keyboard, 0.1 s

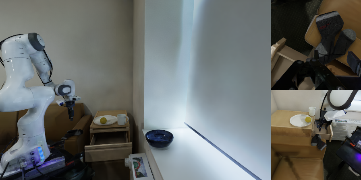R -567 416 1138, -2 100 -1, -59 0 81, 57. Camera 737, 0 14 99, 100 0 0

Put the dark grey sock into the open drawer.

> a1 f14 w1
